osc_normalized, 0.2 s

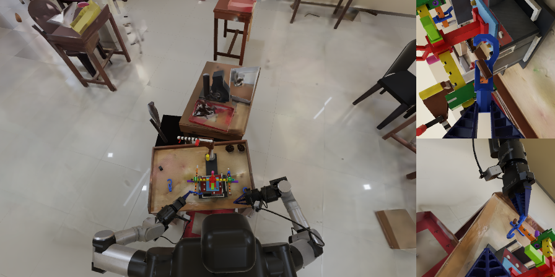R 281 -123 187, -19 95 -25, 71 31 63, 0. L 362 144 134, 66 -65 -36, -1 47 -88, 14. Camera 51 19 1338, 50 -1 -87, -4 -100 -2

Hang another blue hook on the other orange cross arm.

[0.000, 0.000, 0.000, 0.000, 0.000, 0.000, 1.00, -0.002, -0.016, 0.028, 0.224, -0.010, -0.002, 1.00]
